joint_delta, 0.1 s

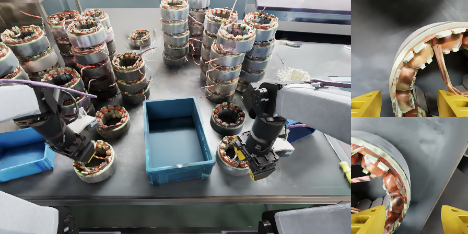R joints 4 77 46 -63 0 77, 186 -214 71, -6 0 -100, -95 -29 6, 50. L joints 14 83 47 -49 6 36, 237 272 57, 11 -8 -99, -38 -92 3, 50. Camera -77 -14 556, 68 0 -74, -1 -100 -1

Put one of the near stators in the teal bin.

R498519466577498498501 L500513476554500500499
